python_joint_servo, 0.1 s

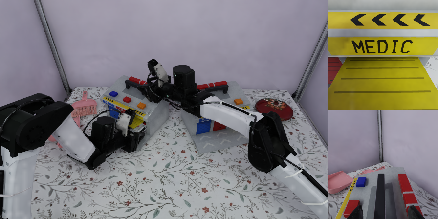R joints 40 164 152 4 -16 -2, 542 132 186, 54 83 -11, 84 -54 1, 51. L joints -26 121 43 54 6 3, 430 168 37, 78 -50 -39, -54 -84 0, 57. Camera -173 39 657, 77 2 -64, 2 -100 -1
right.servo_j([0.706, 2.856, 2.651, 0.074, -0.286, -0.030])
right.gripper.move(0.051)
left.servo_j([-0.453, 2.106, 0.751, 0.942, 0.099, 0.045])
left.gripper.move(0.057)

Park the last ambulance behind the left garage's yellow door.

right.servo_j([0.714, 2.875, 2.661, 0.060, -0.286, -0.020])
right.gripper.move(0.050)
left.servo_j([-0.460, 2.108, 0.770, 0.931, 0.091, 0.046])
left.gripper.move(0.058)
